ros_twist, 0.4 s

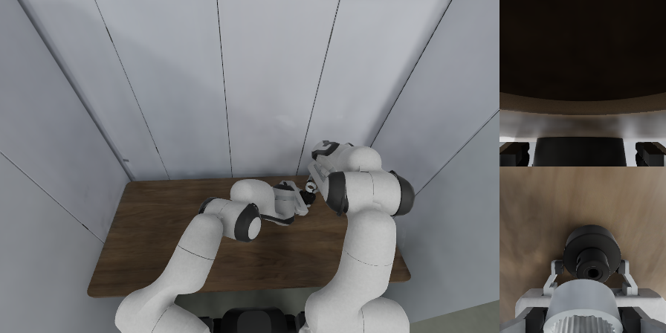R 598 -318 105, -9 50 -86, -98 -20 -2, 49. L 585 -293 14, 20 -87 -45, 97 22 0, 76. Camera -89 35 1067, 65 -3 -76, -4 -100 1

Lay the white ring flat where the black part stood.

right_twist: {linear: {x: -0.010, y: 0.127, z: 0.018}, angular: {x: 0.01, y: -0.01, z: -0.02}}
right_gripper: {position: 0.039}
left_twist: {linear: {x: -0.079, y: 0.255, z: 0.068}, angular: {x: -0.01, y: 0.00, z: 0.00}}
left_gripper: {position: 0.078}
